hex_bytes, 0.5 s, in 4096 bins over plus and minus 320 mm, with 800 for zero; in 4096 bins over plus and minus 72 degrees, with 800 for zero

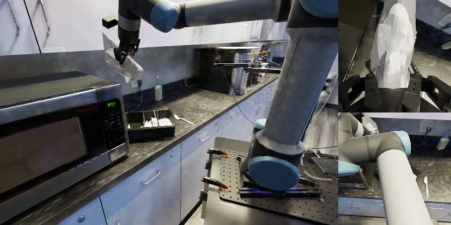R -181 80 721, -28 83 49, 48 -32 82, 44. Camera 493, -1 41 91, 100 2 0

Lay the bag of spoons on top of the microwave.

99E6097A6A1572146DF35
